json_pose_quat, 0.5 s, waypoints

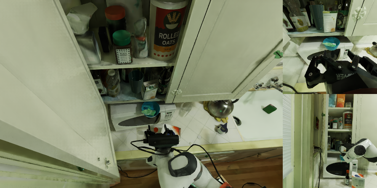R 518 24 352, 85 -40 -36, -45 -89 -7, 88. Camera 312 252 1088, 49 -29 -82, -51 -86 1
{"arm": {"position": [0.518, 0.024, 0.352], "rotation": [0.103, 0.797, -0.208, 0.558], "gripper": 0.088}}

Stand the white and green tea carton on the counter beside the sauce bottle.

{"arm": {"position": [0.626, -0.001, 0.412], "rotation": [0.086, 0.794, -0.202, 0.567]}}
